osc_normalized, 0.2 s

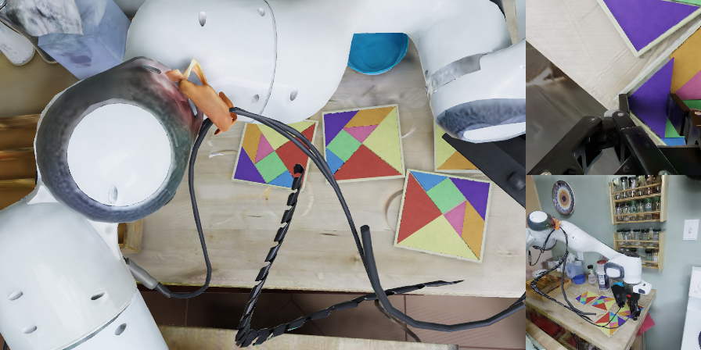R 430 -375 19, 0 0 -100, 71 70 0, 41. Camera 144 -205 856, 28 24 -93, 7 -97 -23

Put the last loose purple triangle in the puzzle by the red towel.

[0.004, -0.001, 0.001, 0.000, 0.000, 0.000, 0.24]
